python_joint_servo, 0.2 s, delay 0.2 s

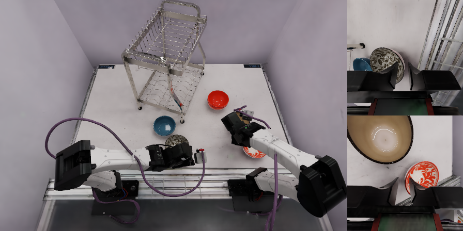R joints 27 67 36 -44 36 37, 206 -292 57, 45 -43 -78, -32 -90 31, 30. L joints -74 82 42 -14 -11 16, 131 4 54, 35 -51 -79, -94 -15 -32, 30. Camera -123 24 856, 51 2 -86, 0 -100 -3
right.servo_j([0.475, 1.176, 0.627, -0.774, 0.623, 0.652])
right.gripper.move(0.030)
left.servo_j([-1.289, 1.427, 0.737, -0.246, -0.195, 0.285])
left.gripper.move(0.030)

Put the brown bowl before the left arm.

right.servo_j([0.349, 1.057, 0.733, -0.777, 0.494, 0.496])
left.servo_j([-1.269, 1.250, 0.879, -0.486, -0.227, 0.168])
